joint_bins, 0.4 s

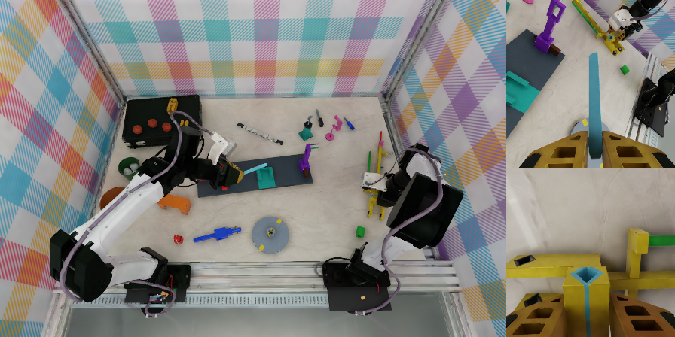R joints -30 94 58 -55 -8 -104, 243 -422 46, 4 12 -99, 96 -27 1, 24. L joints -30 70 59 -30 42 -4, 234 44 242, 14 -85 -50, -76 -42 50, 8. Camera -163 1 960, 50 1 -87, -1 -100 -1

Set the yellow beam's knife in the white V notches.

129 121 140 109 128 129 0 128 128 128 128 128 128 0
